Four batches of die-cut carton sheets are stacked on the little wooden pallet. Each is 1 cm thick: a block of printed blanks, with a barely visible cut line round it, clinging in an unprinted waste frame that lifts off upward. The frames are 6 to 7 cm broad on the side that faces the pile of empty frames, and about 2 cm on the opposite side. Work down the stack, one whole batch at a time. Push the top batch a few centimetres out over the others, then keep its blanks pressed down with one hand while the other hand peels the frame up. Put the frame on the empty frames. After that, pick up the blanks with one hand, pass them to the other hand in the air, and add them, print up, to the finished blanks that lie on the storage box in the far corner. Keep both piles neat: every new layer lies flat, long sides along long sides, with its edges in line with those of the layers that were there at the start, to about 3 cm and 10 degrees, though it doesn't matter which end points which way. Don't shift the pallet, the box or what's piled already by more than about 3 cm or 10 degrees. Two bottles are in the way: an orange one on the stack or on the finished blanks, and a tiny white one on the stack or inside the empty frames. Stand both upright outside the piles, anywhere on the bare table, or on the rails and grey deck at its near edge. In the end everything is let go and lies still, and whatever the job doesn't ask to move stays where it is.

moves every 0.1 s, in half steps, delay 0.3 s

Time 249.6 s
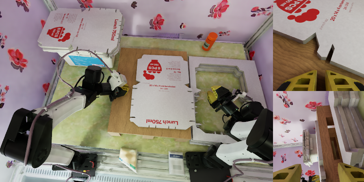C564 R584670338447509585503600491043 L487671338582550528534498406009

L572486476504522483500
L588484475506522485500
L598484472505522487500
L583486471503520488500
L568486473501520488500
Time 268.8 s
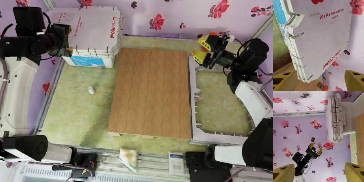C564 R552622362415502552500600497060 L430619367515568572513427567057

L479576436458492502500
L484580441456492503500
L484584447456492503500
L483586454456492503500
L483586456456492503500
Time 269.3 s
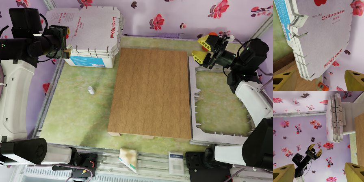C564 R552622362415502552500600497060 L429618364514568572513427567057

L483586456456492503500
L483586456456492503500
L485582457458494502500
L488574463462494502500
L493564469468496501500
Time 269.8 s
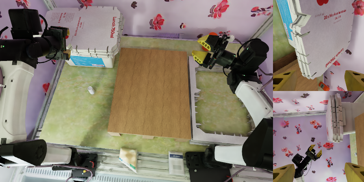C564 R552622362415502552500600497060 L428619363514569571513428568057

L495552474474498501500
L499536476480498498500
L500518482488500499500
L501508488494500499500
L501502494
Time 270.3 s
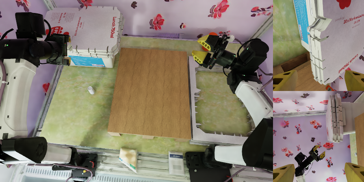C564 R552622362415502552500600497060 L427627360511578561512438577057

hold
hold
hold
hold
hold
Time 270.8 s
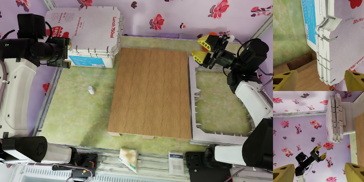C564 R552622362415502552500600497060 L426629358511581558512441580057

hold
hold
hold
hold
L502496500
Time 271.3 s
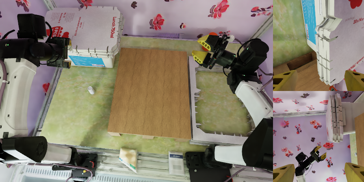C564 R552622362415502552500600497060 L426629358511581558512441580057

L500496500
L502496500
L500494500
L500494500
L500494502
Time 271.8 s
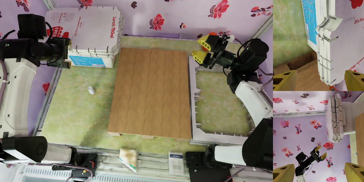C564 R552622362415502552500600497060 L426629358511581557512441580057

L500494500
L500494500
L500494500
L500496502
L500494502
done
